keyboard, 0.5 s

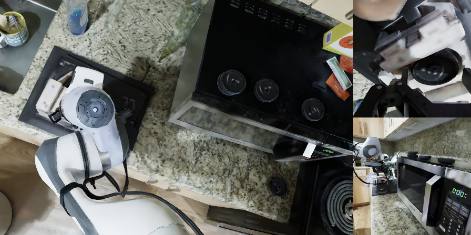R -75 916 238, -20 94 27, -80 0 -59, 74. Camera 1006, 24 95 22, 97 -24 0

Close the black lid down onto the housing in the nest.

> d1 r38 s3 l1 x1
